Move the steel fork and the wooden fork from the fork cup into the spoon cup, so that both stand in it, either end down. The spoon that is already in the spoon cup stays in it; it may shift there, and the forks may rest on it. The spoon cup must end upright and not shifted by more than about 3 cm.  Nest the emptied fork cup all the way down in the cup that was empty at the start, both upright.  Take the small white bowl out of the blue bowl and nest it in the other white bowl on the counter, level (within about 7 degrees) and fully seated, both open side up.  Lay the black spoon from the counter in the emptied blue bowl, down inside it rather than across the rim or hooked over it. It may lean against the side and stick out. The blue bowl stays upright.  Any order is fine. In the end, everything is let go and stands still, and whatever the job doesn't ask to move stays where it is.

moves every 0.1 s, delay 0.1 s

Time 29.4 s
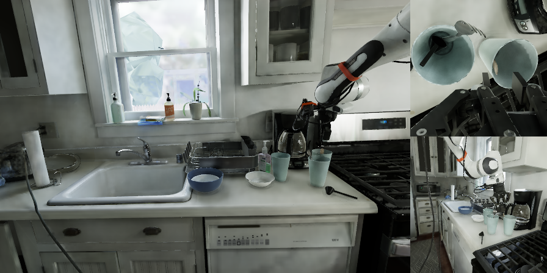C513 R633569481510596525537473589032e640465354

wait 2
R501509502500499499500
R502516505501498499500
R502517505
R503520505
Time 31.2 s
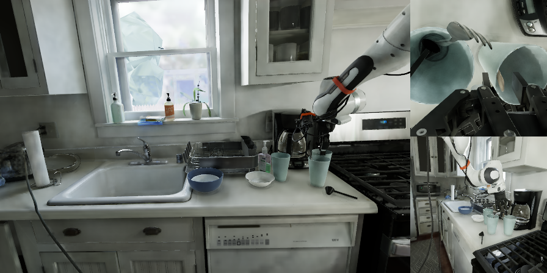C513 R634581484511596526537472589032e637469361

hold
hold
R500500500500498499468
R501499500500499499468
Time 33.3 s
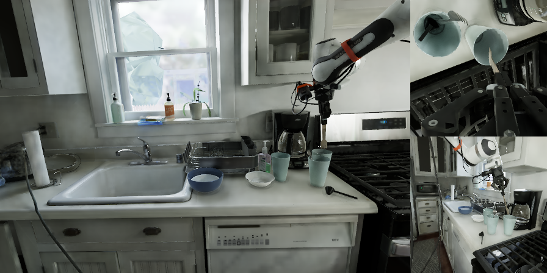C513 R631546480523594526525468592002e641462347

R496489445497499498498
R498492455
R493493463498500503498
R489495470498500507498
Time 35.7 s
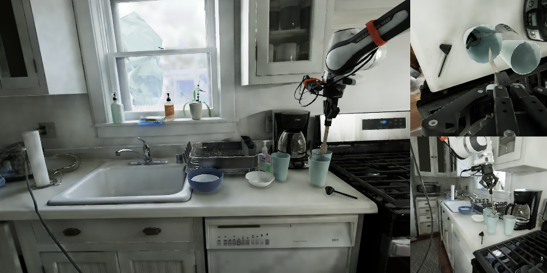C513 R624544461506597523524476594002e649458331

hold
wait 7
R500500504499502500498
R500500506499504501498
R500499511497508501498
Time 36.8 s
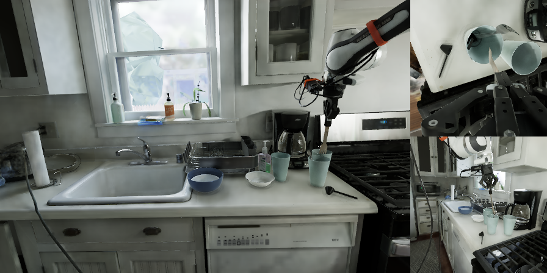C513 R624545461506597523525477594002e648458332

R500498517495513502498
R500499522492518502498
R500502525490521502498
R500514523491519501498
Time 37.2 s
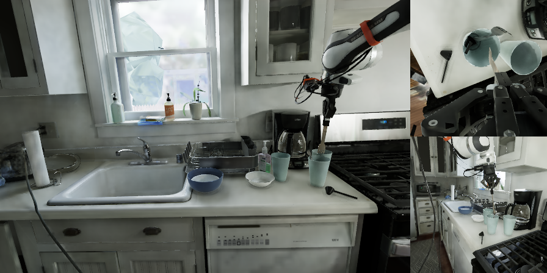C513 R623545465504598518537482591002e646459337

R500526519492515500498
R501538511494510499498
R502545506495507499498
R502539504497505500498
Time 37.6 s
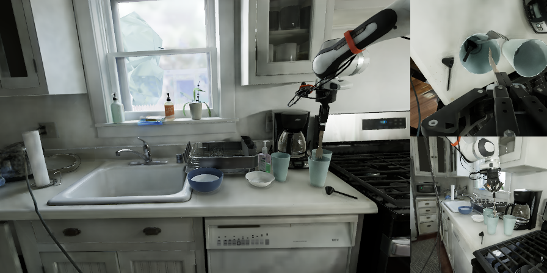C513 R623554469505599512546487588002e641461346

R502539503499504500498
R502537501500503500498
R502535499
R501524498
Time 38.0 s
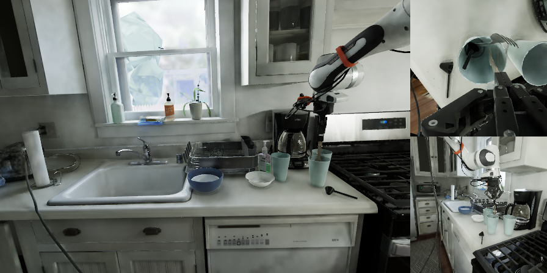C513 R623564470506599511547488587002e639463350

R501521498
R501517498
R501516498
R501514498
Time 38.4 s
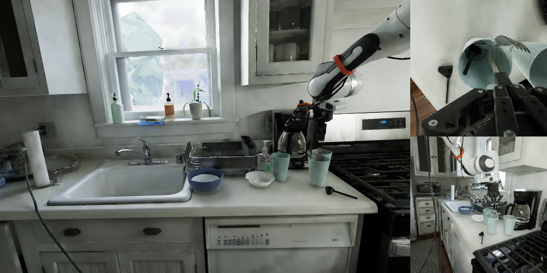C513 R623571470506599511547487587002e638464352

R501513498
R501512498
R500512498
R500512498
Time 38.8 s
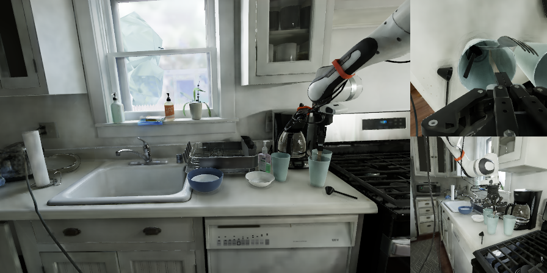C513 R623575470506599511548487587002e637465353

R500512499
R500509499
R500506499
R500504498
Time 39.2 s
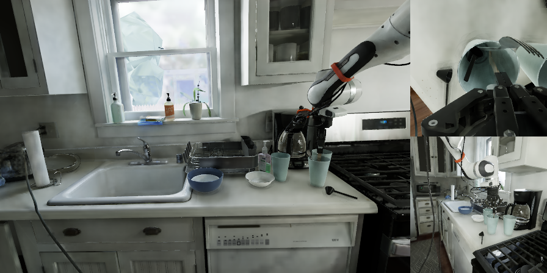C513 R623577470506599511548487587002e637465354

R500502498
R500501498
hold
hold
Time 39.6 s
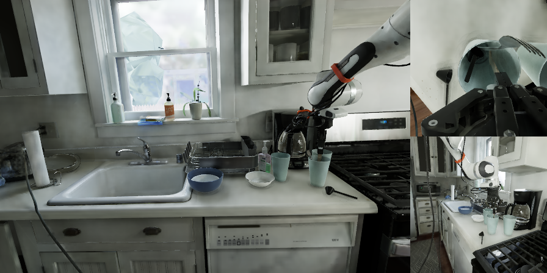C513 R624578470506599511549488587002e637465355

hold
hold
hold
hold
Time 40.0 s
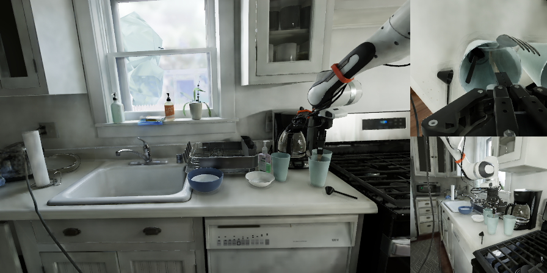C513 R623578470506599511549488586002e637465355

hold
hold
R501499499500500500528
R501499499500500500528
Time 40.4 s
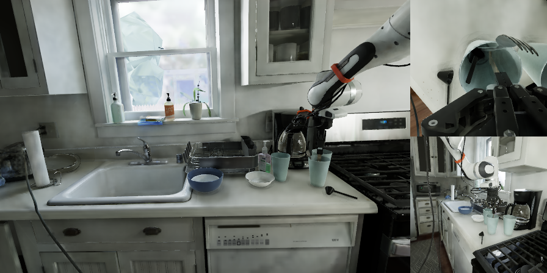C513 R623578470506599511549488586004e637465354

R500491498500500500526
R500483497500500500517
R500474497499494498508
R500468496498489495500
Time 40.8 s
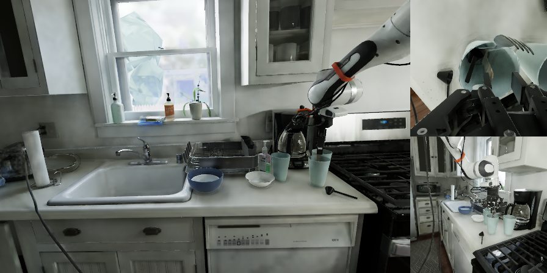C513 R623576470505599512549487586030e638465353

R505471498497483492500
R509476502497479490500
R516486508496477489500
R521494512496476489500
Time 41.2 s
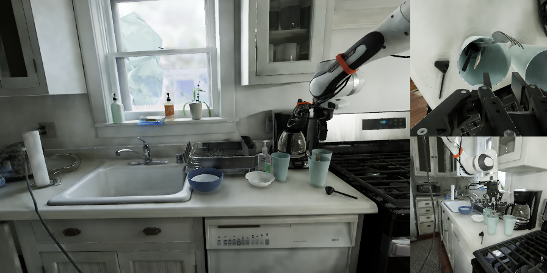C513 R624567470509599514533484593030e639463350

R525501516496475488500
R529506520496475488500
R529510523496475488500
R527512524496477488500
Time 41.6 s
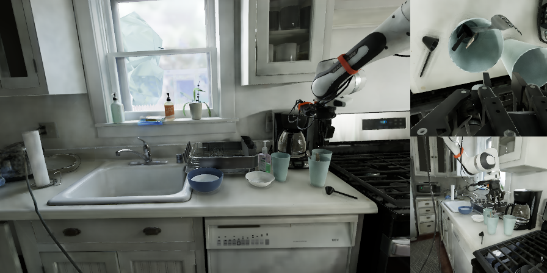C513 R630567472513598515513484598030e639463351

R520511522497482490500
R516511522498483491500
R513511520499484492500
R513510519499485493500
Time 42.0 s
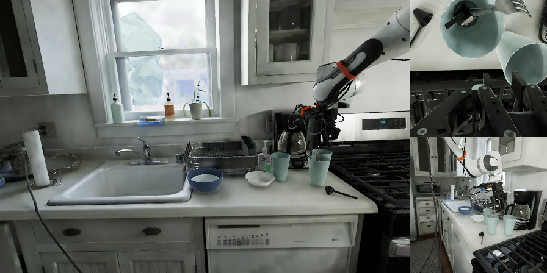C513 R635570476518597515495486599030e639465354

R513509517499487493500
R510507515499491494500
R509507514499491494500
R508508514499491494500
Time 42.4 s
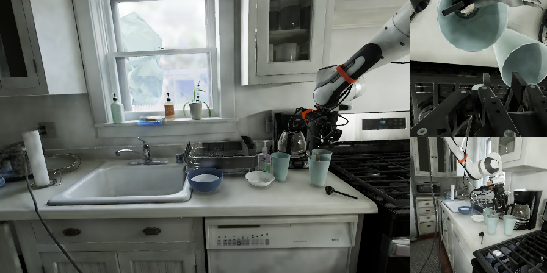C513 R637572477520597517485486598030e639466356

R508510514499490494500
R508510513499491494500
R507508512499493495500
R506506511500494496500
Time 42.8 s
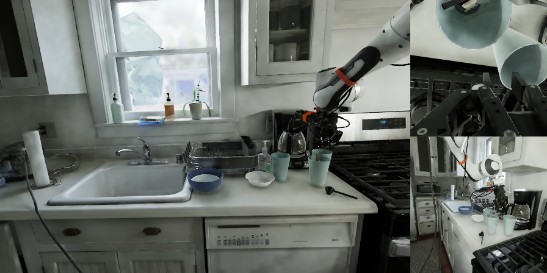C513 R638574479522596518478487597030e638466357

R505504510500495497500
R505503509500496497500
R506503508499497497500
R505503508499497497500
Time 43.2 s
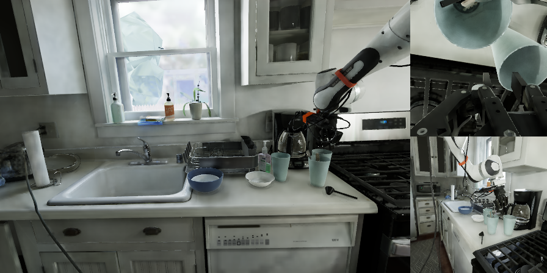C513 R638574479522596518476487596030e638467358

R505502507499497497500
R503501507
R502500505
R502500503
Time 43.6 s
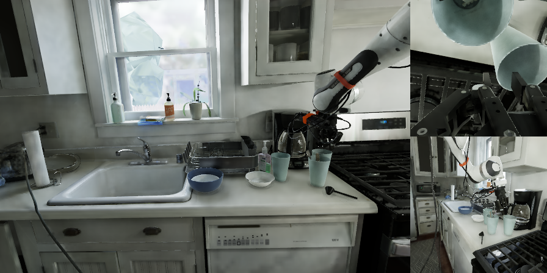C513 R639575481523595519473488596030e638468359

hold
R501499498
R500499497
R499499497
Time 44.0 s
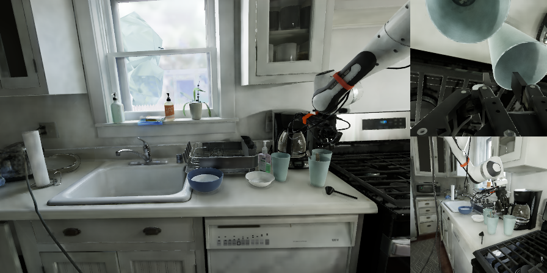C513 R640576482524595519473488596030e637468360

R499499497
R499499497
R499499497
R499499497
R500499497
R500498498
R500498498
R500498499
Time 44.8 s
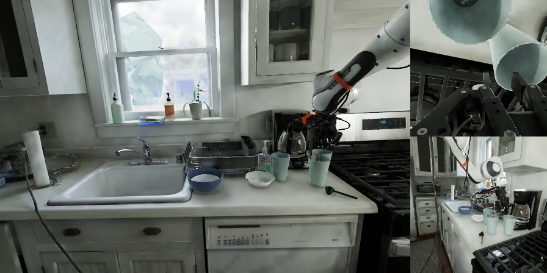C513 R639576481524595518473489596030e637468360

hold
hold
hold
hold
hold
